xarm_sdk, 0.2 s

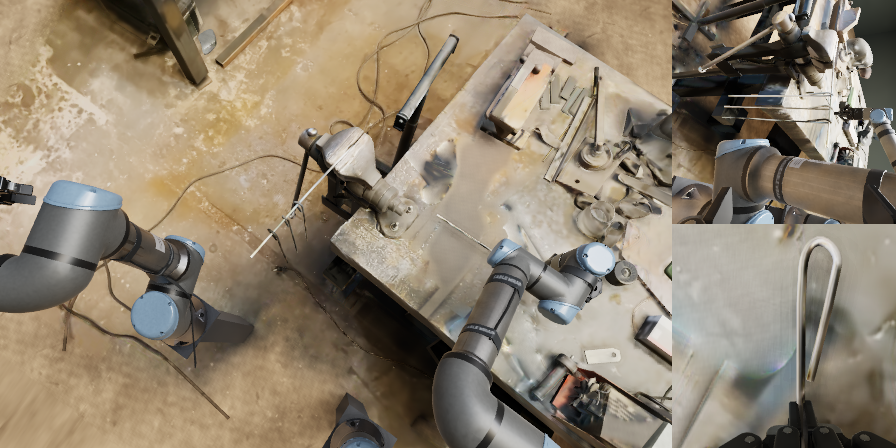R 664 -484 45, 0 0 -100, -100 3 0, 6. L 91 613 390, 48 -72 -50, 23 -45 86, 88. Camera 195 -110 1311, 22 15 -96, 56 -83 0
right.set_servo_cartesian([664.4, -483.8, 45.2, -179.9, -0.3, -91.8])
right.set_gripper_position(58)
left.set_servo_cartesian([90.8, 612.7, 389.9, 120.1, -2.8, 32.3])
left.set_gripper_position(850)

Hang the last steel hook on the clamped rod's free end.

right.set_servo_cartesian([646.7, -480.2, 54.1, -182.4, 0.1, -92.4])
right.set_gripper_position(0)
left.set_servo_cartesian([90.8, 612.8, 389.9, 120.0, -2.8, 32.3])
